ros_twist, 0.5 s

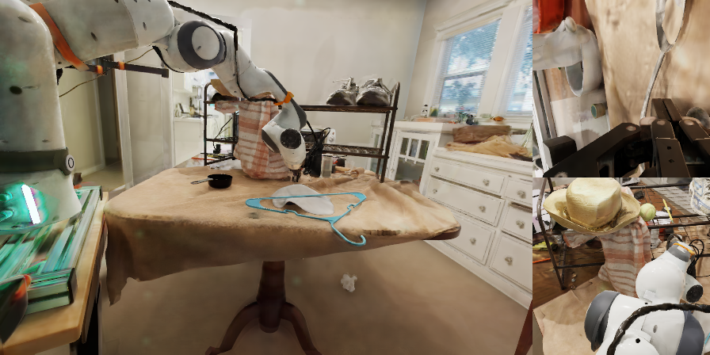R 833 226 21, 61 60 -51, -36 -37 -86, 0. Camera 174 -644 256, 48 85 -24, 88 -48 6

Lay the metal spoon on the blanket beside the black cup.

twist: {linear: {x: 0.025, y: -0.025, z: 0.003}, angular: {x: 0.06, y: -0.01, z: -0.23}}
gripper: {position: 0.022}
